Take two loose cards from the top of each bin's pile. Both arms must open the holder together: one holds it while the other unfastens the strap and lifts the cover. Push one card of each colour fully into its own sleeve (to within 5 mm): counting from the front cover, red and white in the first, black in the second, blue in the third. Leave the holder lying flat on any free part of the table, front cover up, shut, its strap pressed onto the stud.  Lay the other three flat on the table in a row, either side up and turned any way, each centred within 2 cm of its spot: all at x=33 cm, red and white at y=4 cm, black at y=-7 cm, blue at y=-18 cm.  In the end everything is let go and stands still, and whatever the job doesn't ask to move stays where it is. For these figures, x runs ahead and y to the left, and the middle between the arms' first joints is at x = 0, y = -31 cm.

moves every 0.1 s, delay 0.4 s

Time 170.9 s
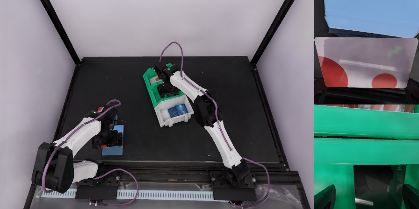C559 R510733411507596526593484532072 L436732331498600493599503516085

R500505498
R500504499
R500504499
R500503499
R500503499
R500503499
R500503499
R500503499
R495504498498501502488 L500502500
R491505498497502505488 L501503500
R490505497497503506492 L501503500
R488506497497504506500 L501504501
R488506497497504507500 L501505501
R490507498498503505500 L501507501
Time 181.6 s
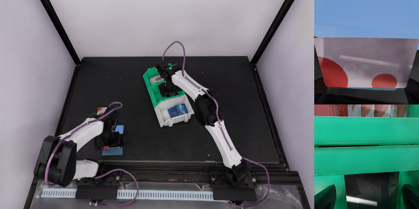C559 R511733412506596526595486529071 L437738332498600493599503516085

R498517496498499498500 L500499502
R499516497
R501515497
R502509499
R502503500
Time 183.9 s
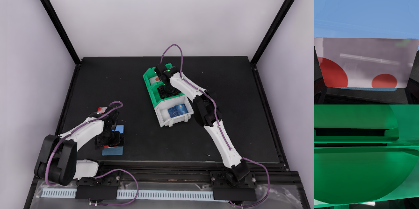C559 R510738411508597525594485530071 L437738333498600493599503515085

L500500502
hold
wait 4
L501500501
L501500502
L501500503
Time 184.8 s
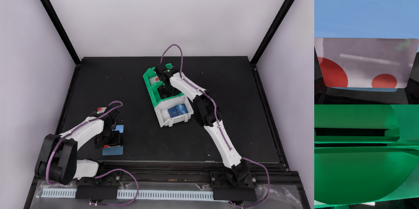C559 R510738411508597525594485530071 L437738333498600493599503516085

L501500503
L501500503
hold
hold
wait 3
L500500502
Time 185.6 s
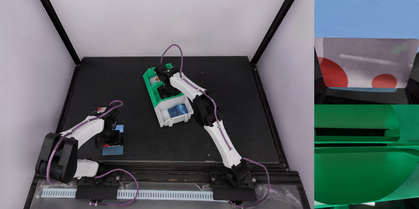C559 R510738411508597525594485530071 L437738334498600493599503516085

L500500502
L500500502
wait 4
L500500497
L500500494
L500495493500499500500
L500490493499498500500
L501482494498497500500
L501476494495496500500
L501480494496496500500
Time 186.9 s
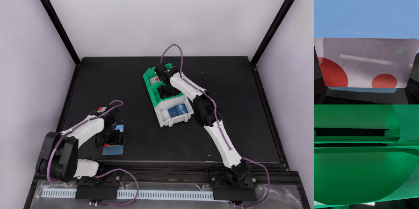C559 R510738411508597525594485530071 L437738334498600493599503515085

L500488490496497500500
L499496486495497500500
L499498487495498500500
L500498489496498500500
L500498490497498500500
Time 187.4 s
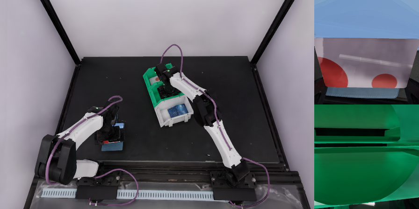C559 R510738411508597525594485530071 L438732337499600494599502516085

L500498491497498500500
L500499494
L500500496
L500501498
hold
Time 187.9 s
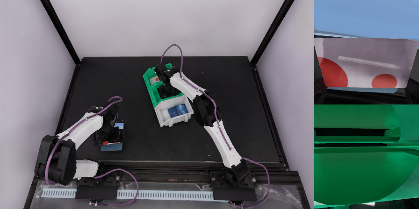C559 R510738411508597525594485530071 L438731335498600492598503518085

hold
hold
L500505500
L500509500501500500500
L500512501
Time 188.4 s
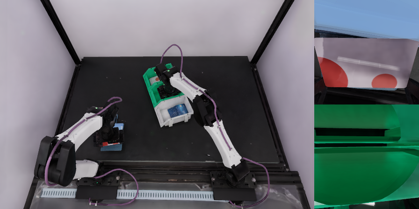C559 R510738411508597525594485530071 L438731333499599490598503519085

L500516501
L500516502502500500500
L500516504
L500514505
L500512507
L500511507502500500500
L499511507
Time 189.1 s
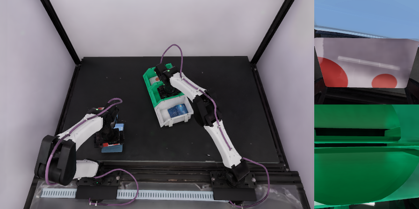C559 R510738411508597525594485530071 L438733333499600490598503519085

L499510507
L498510506
L498509504
L498508503
L498507502
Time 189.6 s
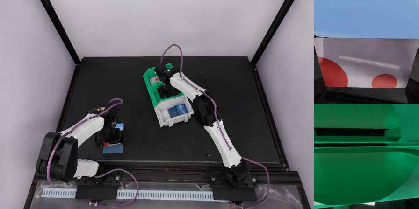C559 R510738411508597525594485530071 L438736335499600492598502519085

L498506501
L498506501
L497506501
L497506500
L498504500
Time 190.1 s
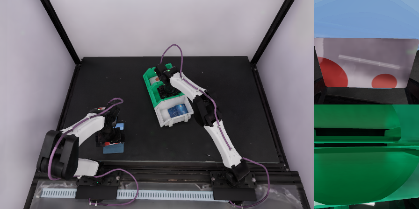C559 R510738411508597525594485530071 L438736336499600492598502519085

L499502500
hold
hold
hold
hold
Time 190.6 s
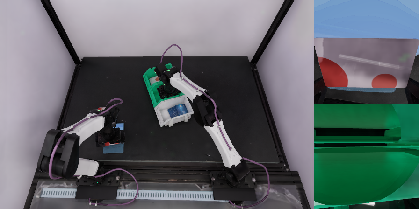C559 R510738411508597525594485530071 L438738336500600493598502520085

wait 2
L500500501500501500500
L501500502500502500500
L501499504500503500500
L501499506500504500500
L500499508502506500500
L499499511503507500500
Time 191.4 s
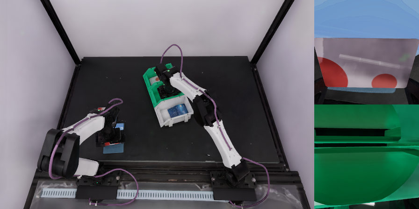C559 R510738411508597525594485530071 L438738336500600493598502519085

L498498513505508499500
L497499515506509499500
L496499517506508500500
L497499517505506500500
L498498518504504500500
